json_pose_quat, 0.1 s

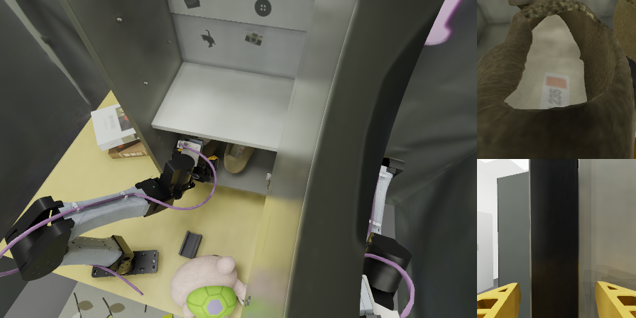R -158 -93 485, -3 91 42, 100 3 1, 49. L 294 58 164, 85 -34 -41, -37 -93 -1, 81. Camera -153 -39 889, 50 -3 -86, -7 -100 0
{"right": {"position": [-0.158, -0.093, 0.485], "rotation": [0.601, -0.372, -0.392, -0.589], "gripper": 0.049}, "left": {"position": [0.294, 0.058, 0.164], "rotation": [0.100, 0.824, -0.162, 0.533], "gripper": 0.081}}

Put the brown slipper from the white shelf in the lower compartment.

{"right": {"position": [-0.157, -0.093, 0.485], "gripper": 0.050}, "left": {"position": [0.298, 0.057, 0.168], "rotation": [0.102, 0.818, -0.157, 0.544], "gripper": 0.040}}
